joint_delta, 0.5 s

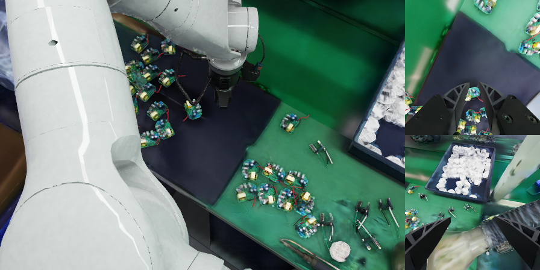R joints -21 12 0 -131 96 37 -20, 357 -316 229, 53 14 -83, 25 -97 -1, 89. L joints -18 -43 62 -91 -73 37 -22, 392 316 91, 1 0 -100, -84 -54 -1, 30. Camera 39 141 805, 31 20 -93, 55 -83 0

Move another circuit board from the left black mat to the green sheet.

L554600504568413498555501
